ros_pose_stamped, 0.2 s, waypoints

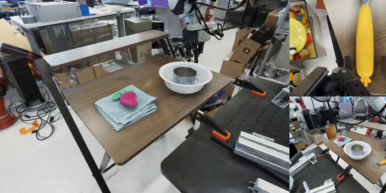R 623 -221 23, -35 9 -93, 30 95 -2, 40. Camera 181 468 372, 63 -51 -59, -64 -77 -2
pose: {position: {x: 0.6234, y: -0.2211, z: 0.0226}, orientation: {x: -0.153, y: -0.971, z: -0.019, w: 0.182}}
gripper: {position: 0.0405}

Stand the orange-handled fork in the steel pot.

pose: {position: {x: 0.6241, y: -0.2195, z: 0.0122}, orientation: {x: -0.144, y: -0.974, z: -0.028, w: 0.172}}
gripper: {position: 0.0397}
